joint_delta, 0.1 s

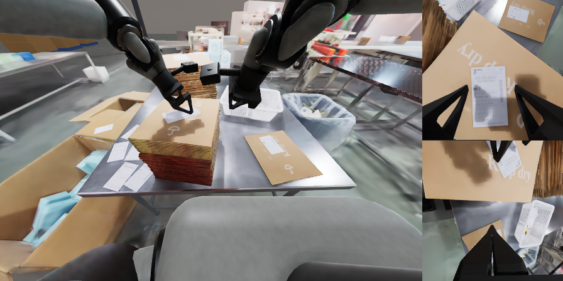R joints -104 51 -68 -132 59 65 -28, 386 -4 312, 37 21 -91, 93 -5 36, 0. L joints -111 59 -94 -99 70 41 -45, 460 157 272, 20 -42 -89, -87 -50 3, 88. Torso joints 517. Base. Camera 63 61 499, 69 0 -72, 0 -100 0

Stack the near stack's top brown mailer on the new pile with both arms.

R504487500504509504517500 L481525494518392441390501 B500500500
